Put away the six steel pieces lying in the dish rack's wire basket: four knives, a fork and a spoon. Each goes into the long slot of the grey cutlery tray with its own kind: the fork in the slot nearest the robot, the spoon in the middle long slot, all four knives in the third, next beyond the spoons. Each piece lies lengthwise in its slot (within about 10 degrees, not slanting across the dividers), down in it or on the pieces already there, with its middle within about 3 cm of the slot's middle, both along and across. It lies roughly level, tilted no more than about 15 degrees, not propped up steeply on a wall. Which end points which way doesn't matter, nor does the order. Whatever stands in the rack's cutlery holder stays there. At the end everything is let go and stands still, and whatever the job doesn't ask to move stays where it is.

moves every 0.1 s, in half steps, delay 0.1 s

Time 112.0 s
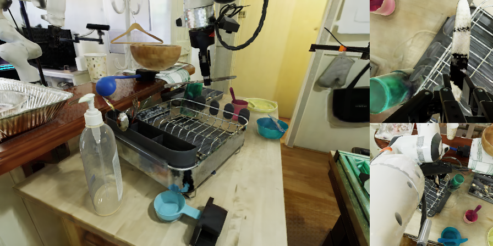C526 R522540415519597514495516401018e618446364

R533490586515458513490
R534492589515458513490
R532494588515458513490
R529496588513458512490
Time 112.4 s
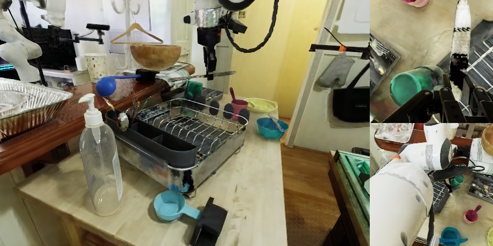C526 R525539428512597523509522403018e622444365

R528496587513458512490
R523496564510466510490
R521498563510468510490
R518498567509466511490
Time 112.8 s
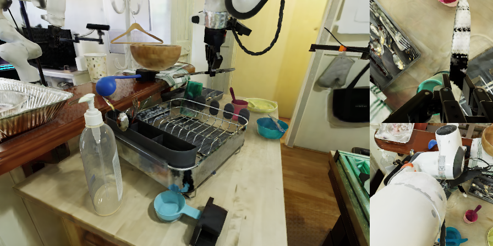C526 R528539442504596529522527406018e625443366

R518500577511462513490
R517500565510468510490
R516502566510470510490
R509504569509468511490
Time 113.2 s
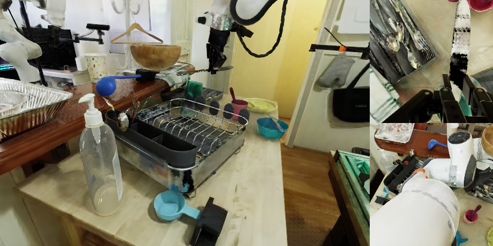C526 R530539454497594533533532411018e627443368

R506508579509464511490
R504510565506470509490
R502514568505472511490
R496514574505470511490
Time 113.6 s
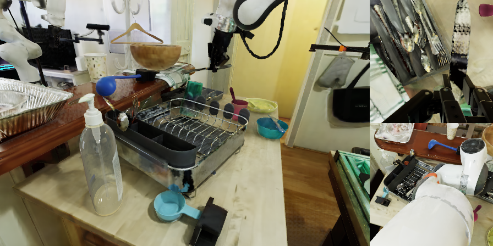C526 R533540467489593536545537418018e627444372

R493512584506468512490
R493508574507472510490
R491508580507472510490
R489508583509472511490
